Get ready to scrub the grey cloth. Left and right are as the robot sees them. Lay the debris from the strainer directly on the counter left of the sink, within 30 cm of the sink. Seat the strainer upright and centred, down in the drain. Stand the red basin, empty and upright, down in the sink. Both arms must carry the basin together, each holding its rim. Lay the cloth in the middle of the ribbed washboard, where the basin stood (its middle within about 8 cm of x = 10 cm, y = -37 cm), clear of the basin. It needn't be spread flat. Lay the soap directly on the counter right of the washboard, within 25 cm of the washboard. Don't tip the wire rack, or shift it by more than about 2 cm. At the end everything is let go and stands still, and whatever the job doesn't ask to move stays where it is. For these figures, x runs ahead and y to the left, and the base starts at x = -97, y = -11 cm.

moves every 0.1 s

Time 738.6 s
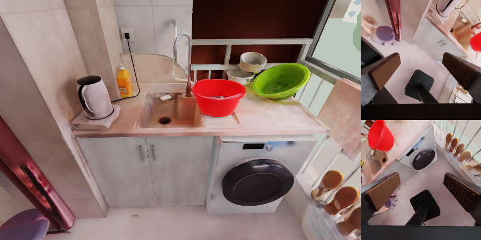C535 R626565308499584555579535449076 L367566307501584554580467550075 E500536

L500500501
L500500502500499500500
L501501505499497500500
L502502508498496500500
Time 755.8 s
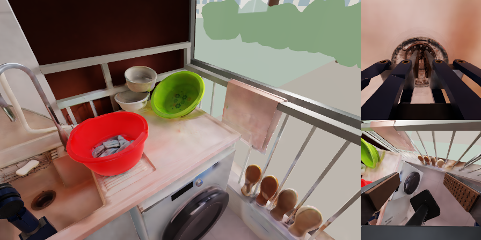C536 R627566308499584555578535448076 L369716319500600500561500579008 E500536

L500500500
hold
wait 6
L500494500
L500489500
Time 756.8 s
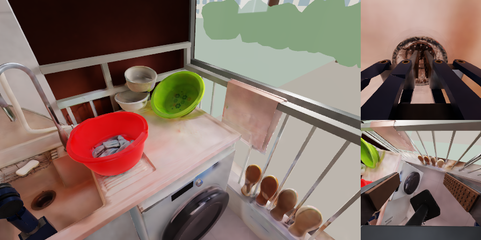C536 R627566308499584555578535448076 L369715319500600500561500579008 E500536

L500488501
L500488500
L500487500
L500487501
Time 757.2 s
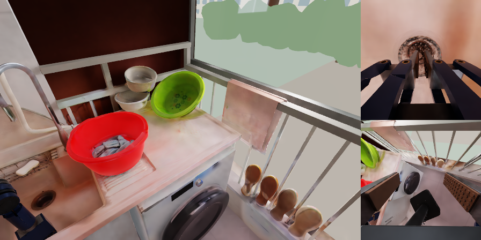C536 R627566308499584555578535448076 L369709319500600500561500579008 E500536

L500487501
L500488500
L500488500
L500487500
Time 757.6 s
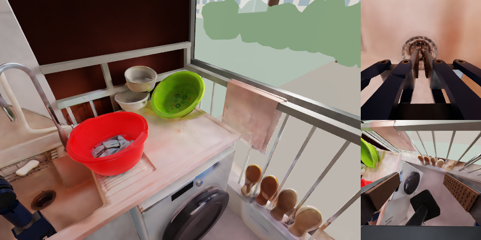C536 R627566308499584555578535448076 L369704319500600500561500580008 E500536

L500493500
L500498501
hold
hold
L491495503500500502500
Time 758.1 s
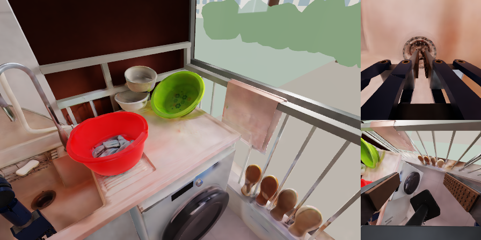C536 R627566308499584555578535448076 L369702319499600501560500580008 E500536

L469479511500497505500
L445458518500492509500
L429439518499488512500
L428426513499485511500
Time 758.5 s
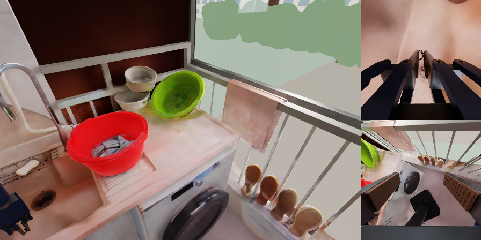C536 R627566308499584555578535448076 L348686324487599498551509585008 E500536

L435419505500483508500
L448422495500484504500
L463432489501485502500
L478449488501488500500
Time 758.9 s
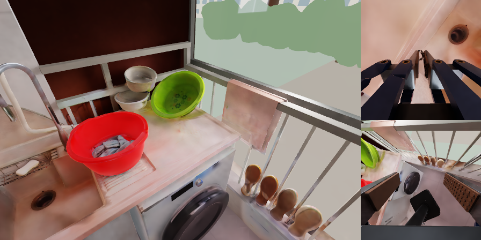C536 R627566308499584555578535448076 L326653321481598492528513595008 E500536

L489470492501493499500
L495489498
L499498500
hold
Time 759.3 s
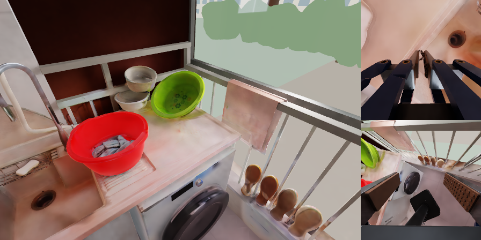C536 R627566308499584555578535448076 L323646319482598492522512597008 E500536

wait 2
L489507491498500501500
L464521472495500503500
L446528454492499505500
L455520458493499505500
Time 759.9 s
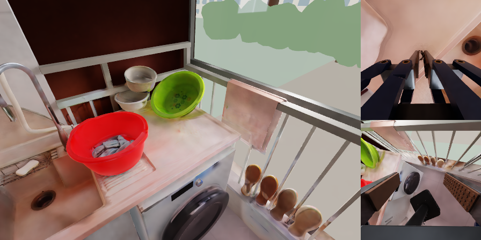C536 R627566308499584555578535448076 L308654307477596485522520596008 E500536

L480508480496500503500
L496501495
hold
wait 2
L500503500
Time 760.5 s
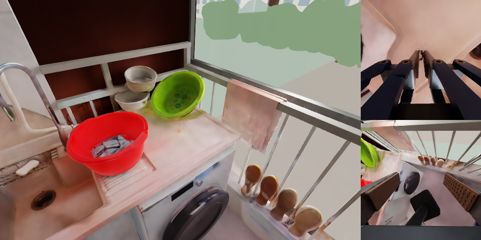C536 R627566308499584555578535448076 L305655304476595483522522595008 E500536

L500506500
L500506500
L500506500
L500507500
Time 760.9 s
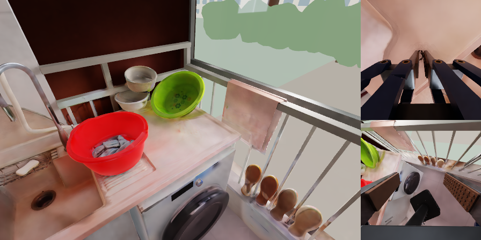C536 R627566308499584555578535448076 L305658304476595483522523595008 E500536

L501506500
L501503500500499500518
L500501500500499500518
L500501499500500500513
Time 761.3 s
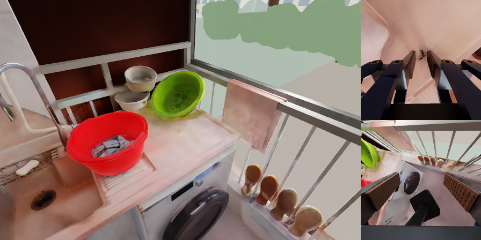C536 R627566308499584555578535448076 L305659304476595482521523595023 E500536

hold
hold
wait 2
L501494501
L501488501
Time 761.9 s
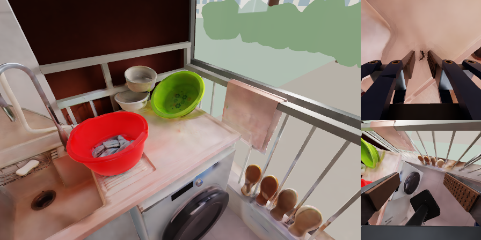C536 R627566308499584555578535448076 L305658304476595483521523595024 E500536

L500492501
L501492502
L501488501
L500492501
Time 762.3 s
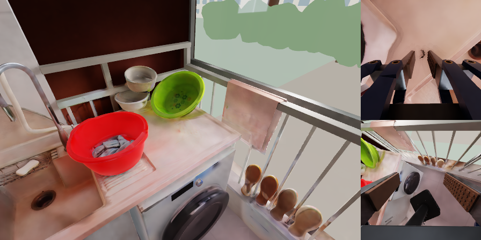C536 R627566308499584555578535448076 L305653305476595483520522595024 E500536

L501492501
L502488501
L501492502
L500498501
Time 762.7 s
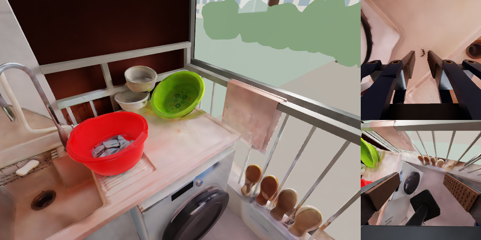C536 R627566308499584555578535448076 L306650305476595483520522595024 E500536

hold
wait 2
L511498510502500498500
L535493530505500496500
L550488542508501495500
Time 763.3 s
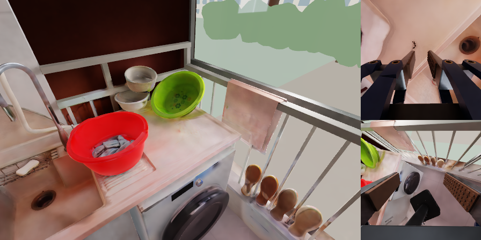C536 R627566308499584555578535448076 L315648313479597488521517596024 E500536

L542488536507502496500
L519493516503501498500
L504499504
hold
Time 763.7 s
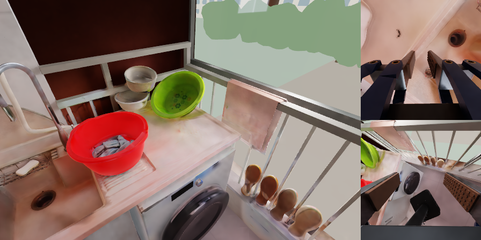C536 R627566308499584555578535448076 L323646319482598492523512597024 E500536

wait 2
L503502500500500499500
L513510501500500495500
L526520503500501491500
L537527502500500488500
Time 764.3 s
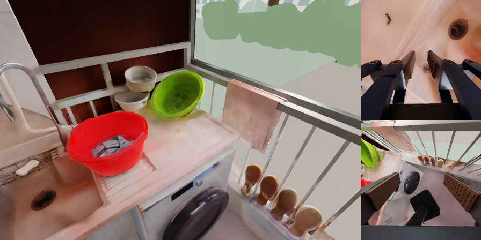C536 R627566308499584555578535448076 L332652320492599492525510596024 E500536

L545533501500499485500
L549537501500497484500
L549539500500494484500
L547541499500492484500
